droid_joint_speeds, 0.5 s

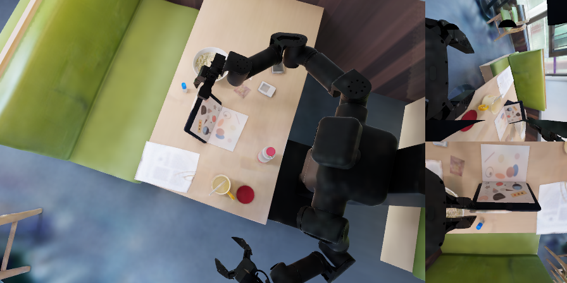R joints -69 -42 68 -94 22 51 83, 602 -229 169, 28 -2 -96, 96 -3 29, 19. L joints 34 9 61 -134 6 37 -74, 272 450 140, 76 -30 -57, -38 -92 -2, 108. Camera 382 257 1290, 7 -21 -98, -95 -31 0

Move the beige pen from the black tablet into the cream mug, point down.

[0.01, 0.01, 0.00, 0.02, 0.00, -0.01, -0.02, 0.82, 0.00, 0.00, 0.00, 0.00, 0.00, 0.00, 0.00, 0.00]
